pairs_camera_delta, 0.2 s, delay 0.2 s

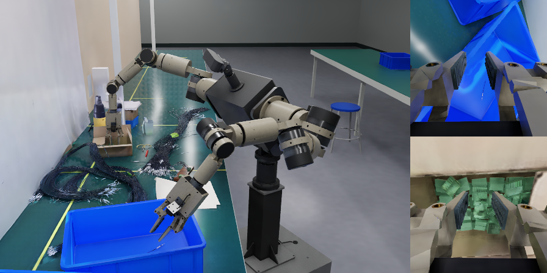R -497 42 2202, -2 94 33, -99 2 -12, 33. L -131 271 1127, -58 77 27, -72 -64 29, 26. Base. Head -21 66. Camera 859, 0 -94 -34

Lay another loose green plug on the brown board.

R: position x=+0 y=+12 z=+5 rotation rx=-0.5 ry=+1.0 rz=+0.2 grip=+1 | L: grip=+1 | base forward=+0 left=+0 turn_left=+0.0 | head pan=+0.1 tilt=+0.0
